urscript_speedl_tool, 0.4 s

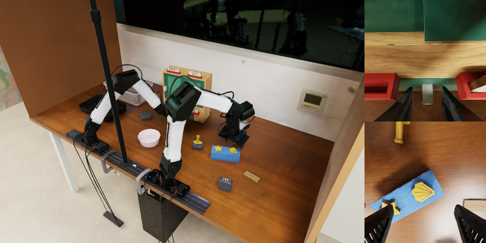R 243 797 955, 17 97 19, 75 0 -66, 81. L -5 863 1310, 37 55 75, 89 0 -45, 37. Camera 901, 0 57 82, 100 1 0

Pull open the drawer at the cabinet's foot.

speedl(in_tool([0.000, 0.000, 0.000, 0.00, 0.00, 0.00]), a=5) # right
rq_move(32) # right
speedl(in_tool([-0.003, 0.001, -0.005, -0.01, 0.02, 0.02]), a=5) # left
rq_move(255) # left
